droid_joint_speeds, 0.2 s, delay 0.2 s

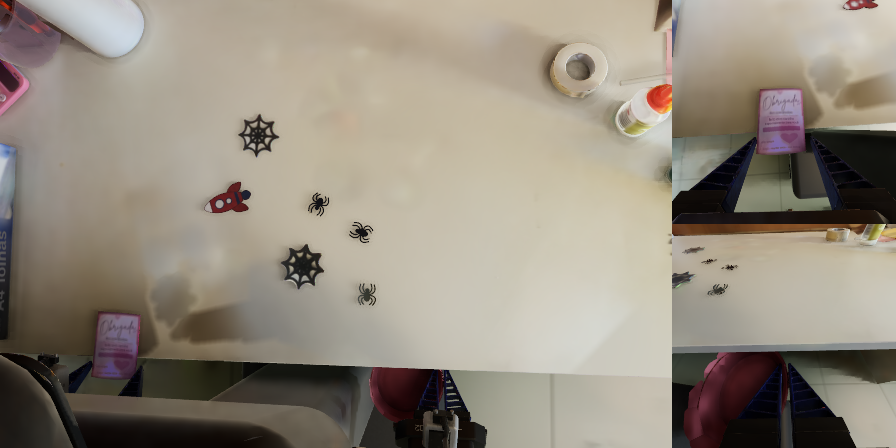R joints 47 -27 39 -80 -42 -47 -114, 24 -235 -48, 85 1 -53, 1 -100 0, 11. L joints 73 25 -18 -125 -21 7 61, 20 247 10, 58 -4 -81, -5 -100 1, 80. Camera 176 -210 842, 7 15 -99, 1 -99 -15

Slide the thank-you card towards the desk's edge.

[0.00, 0.00, 0.00, 0.00, 0.00, 0.00, 0.00, 1.00, -0.26, -0.47, 0.35, 1.00, 0.09, -1.41, 0.30, 0.21]
